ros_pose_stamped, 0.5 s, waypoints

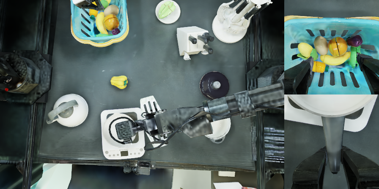R -144 -13 66, -4 11 -99, 95 30 0, 14. L 239 166 172, 8 -42 -90, -98 -18 -1, 70. Camera -119 21 706, 10 0 -99, 4 -100 0
right_pose: {position: {x: -0.1439, y: -0.0130, z: 0.0659}, orientation: {x: -0.591, y: -0.805, z: -0.033, w: 0.047}}
right_gripper: {position: 0.0143}
left_pose: {position: {x: 0.2385, y: 0.1656, z: 0.1716}, orientation: {x: 0.748, y: -0.627, z: 0.171, w: 0.138}}
left_gripper: {position: 0.0699}

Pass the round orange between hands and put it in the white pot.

right_pose: {position: {x: -0.1435, y: -0.0134, z: 0.0562}, orientation: {x: -0.590, y: -0.806, z: -0.032, w: 0.046}}
right_gripper: {position: 0.0000}
left_pose: {position: {x: 0.2312, y: 0.1614, z: 0.1134}, orientation: {x: 0.579, y: -0.801, z: 0.095, w: 0.121}}
left_gripper: {position: 0.0704}
